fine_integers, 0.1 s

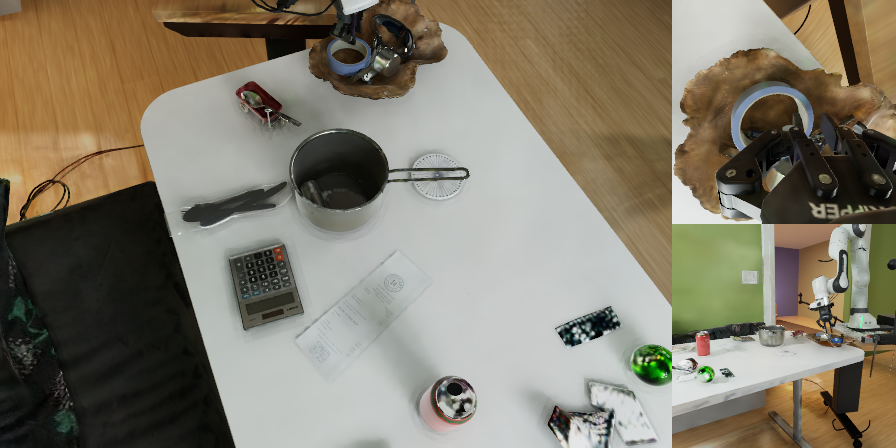R 280 165 76, -23 11 -97, -87 42 25, 28. Camera 1125 140 823, -46 0 -89, -2 100 1
27953,16497,7612,15868,-25313,-3209,2826

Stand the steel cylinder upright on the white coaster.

27888,16422,7751,15888,-25297,-3168,2750
